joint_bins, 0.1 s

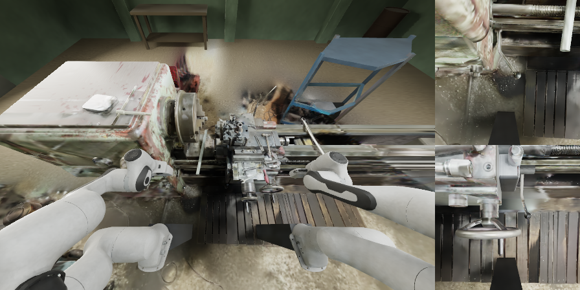R joints -1 -23 0 -170 0 148 45, 319 -452 171, 1 0 -100, 0 -100 0, 65. L joints 0 -28 -2 -170 0 142 41, 319 443 196, 2 1 -100, 4 -100 -1, 57. Camera 62 85 962, 53 0 -85, 0 -100 0

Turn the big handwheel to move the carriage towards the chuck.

128 140 128 128 128 140 128 217 128 137 127 127 127 138 124 169
